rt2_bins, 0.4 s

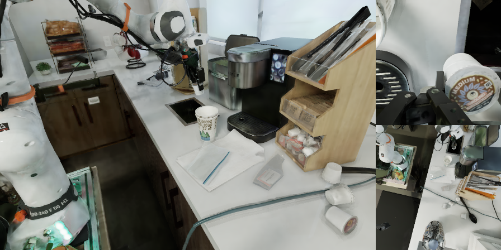R 586 205 177, 22 -1 -98, -1 100 -1, 51. Camera 195 -554 480, 34 80 -50, 90 -44 -9

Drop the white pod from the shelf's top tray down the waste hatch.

0 129 163 96 128 133 128 167
